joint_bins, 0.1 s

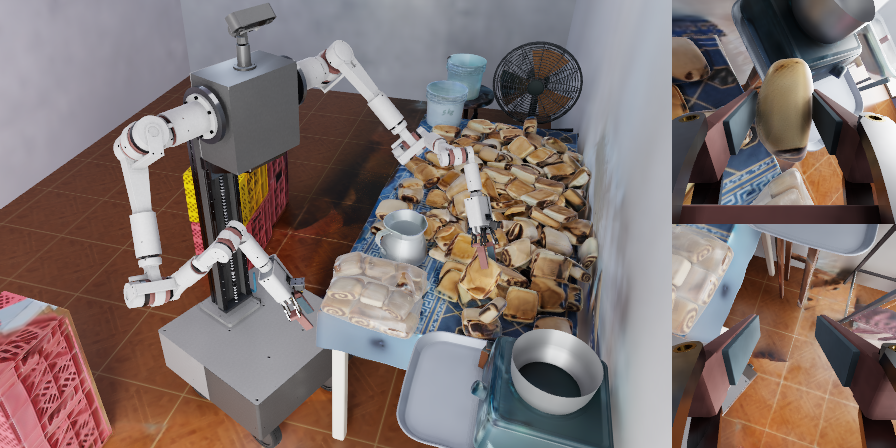R joints 125 -69 -90 -102 42 110 -24, 561 -303 272, 38 32 -87, 64 -77 0, 50. L joints -134 -78 135 -81 -33 65 -45, 822 162 298, 53 -39 -75, -9 -91 41, 46. Torso joints 630. Base. Head 0 52. Camera 1332 -1109 1324, -53 63 -56, 77 64 0

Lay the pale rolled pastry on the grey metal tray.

128 128 128 128 128 128 128 165 128 128 128 128 128 128 128 139 128 128 128 126 128 128
